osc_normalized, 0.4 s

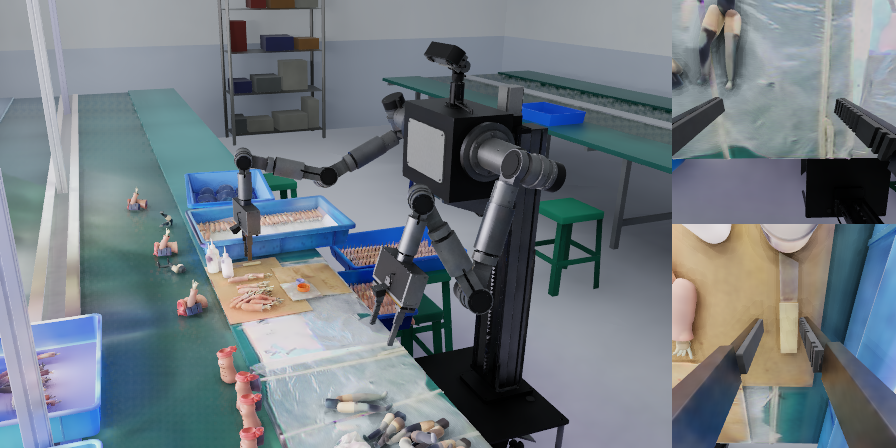R 539 -332 44, 1 0 -100, 7 -100 0, 31. L 389 397 125, 28 -2 -96, 0 -100 2, 92. Camera 943 1614 869, -32 -88 -34, -94 34 0

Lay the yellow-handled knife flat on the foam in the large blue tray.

[0.010, -0.010, -0.132, 0.000, 0.000, 0.000, 0.32, 0.000, 0.000, 0.000, 0.000, 0.000, 0.000, -1.00]
